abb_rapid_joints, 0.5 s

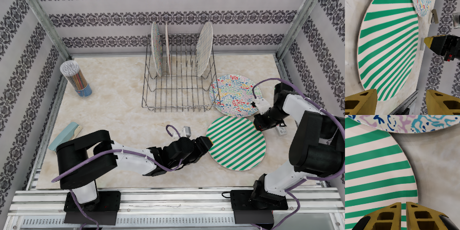R joints -15 94 55 -44 -8 -35, 289 -360 46, 14 10 -99, 33 -94 -4, 2. L joints -67 104 42 34 -7 -93, 181 -123 89, 42 -78 -46, 20 -42 89, 45. Camera -111 1 849, 50 1 -87, -1 -100 -1
T_ROB_R: MoveAbsJ [-15.3,94.3,55.3,-44.4,-7.9,-34.8], vmax, fine, tool0;
T_ROB_R: g_MoveTo 2.5;
T_ROB_L: MoveAbsJ [-67.0,103.5,41.9,33.9,-6.5,-92.6], vmax, fine, tool0;
T_ROB_L: g_MoveTo 44.7;

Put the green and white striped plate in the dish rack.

T_ROB_R: g_MoveTo 2.2;
T_ROB_L: MoveAbsJ [-67.2,104.3,39.3,31.7,-5.9,-94.1], vmax, fine, tool0;
T_ROB_L: g_MoveTo 45.7;
